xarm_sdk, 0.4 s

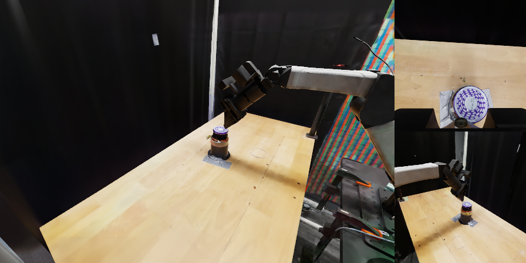R 554 123 172, 68 9 -73, 14 -99 1, 17. Camera 274 648 467, 56 -67 -49, -76 -65 1
arm.set_servo_cartesian([554.3, 123.0, 172.2, 178.9, -43.2, 9.0])
arm.set_gripper_position(191)

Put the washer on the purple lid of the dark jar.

arm.set_servo_cartesian([580.6, 120.2, 174.2, 179.5, -44.5, 10.5])
arm.set_gripper_position(19)
